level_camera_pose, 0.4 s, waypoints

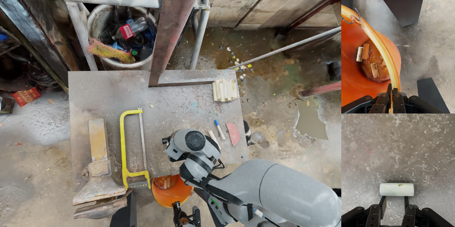R 203 857 -20, 0 100 -1, -99 0 -15, 35. L 243 963 -410, -2 99 13, 9 14 -99, 5. Camera 876, 22 97 13, 97 -22 0
R551714245500600499401500485035 L561741147498599513509514401005

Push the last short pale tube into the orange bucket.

R556711224501600499401501484034 L561741147498599513509514401000
